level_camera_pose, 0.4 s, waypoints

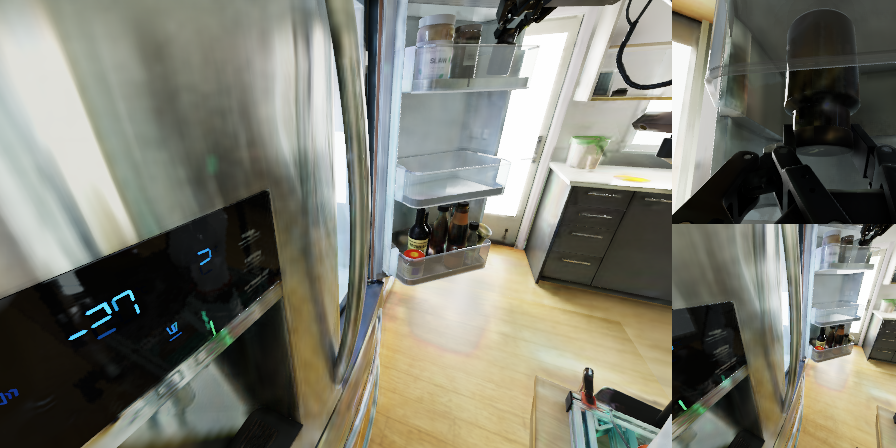R 431 -129 813, -8 60 80, -99 1 -11, 43. Camera 607, -1 43 90, 100 3 0
R608468453492560580401501489043

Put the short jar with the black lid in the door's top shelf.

R608473453490565576401501486003
